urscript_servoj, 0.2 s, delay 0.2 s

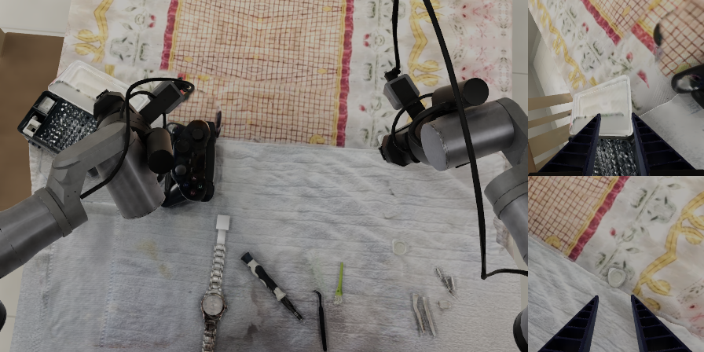R joints -67 -44 61 -57 -78 55 -98, 545 -203 59, 33 22 -92, 56 -83 0, 43. L joints -51 46 -56 -83 19 65 75, 551 275 66, 62 21 -75, -50 -63 -59, 41. Camera 147 -8 1104, 29 3 -96, 10 -100 0
servoj([-1.1693, -0.7658, 1.0733, -0.9922, -1.3675, 0.9573, -1.7187]) # right
rq_move(150) # right
servoj([-0.8869, 0.7985, -0.9724, -1.4411, 0.3365, 1.1395, 1.3088]) # left
rq_move(155) # left

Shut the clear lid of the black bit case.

rq_move(148) # right
servoj([-0.8706, 0.7790, -1.0186, -1.4635, 0.2275, 1.1674, 1.2809]) # left
rq_move(152) # left
